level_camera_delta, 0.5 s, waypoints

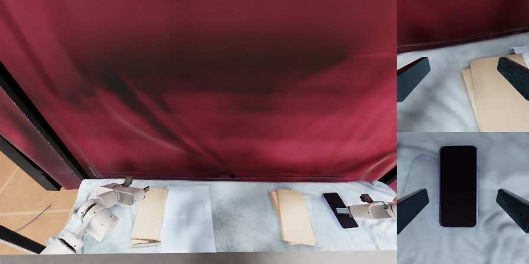R 638 800 337, -3 91 41, 100 0 8, 93. L -293 793 445, 14 75 65, 98 1 -21, 94. Base. Camera 866, -1 70 71, 100 1 0

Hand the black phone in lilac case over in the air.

R500500500500500500501 L629479478490559504500
